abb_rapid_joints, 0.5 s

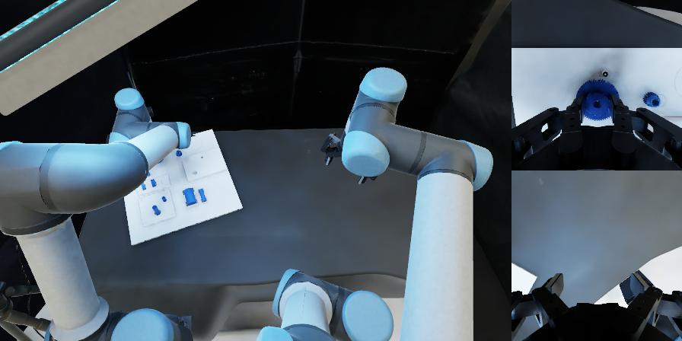R joints -205 -116 116 -90 -89 17, 335 -253 313, 1 1 -100, -66 -75 -1, 85. L joints -185 -61 101 -133 -88 -22, 631 335 55, 6 3 -100, 28 -96 -1, 31. Camera -81 5 982, 54 -4 -84, -7 -100 0
T_ROB_R: MoveAbsJ [-205.0,-116.2,115.7,-90.0,-89.3,16.7], vmax, fine, tool0;
T_ROB_R: g_MoveTo 84.9;
T_ROB_L: MoveAbsJ [-185.0,-61.1,101.0,-133.5,-88.3,-21.5], vmax, fine, tool0;
T_ROB_L: g_MoveTo 31.0;

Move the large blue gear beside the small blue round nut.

T_ROB_R: g_MoveTo 85.0;
T_ROB_L: MoveAbsJ [-184.3,-59.3,98.1,-128.8,-89.8,-20.9], vmax, fine, tool0;
T_ROB_L: g_MoveTo 0.4;
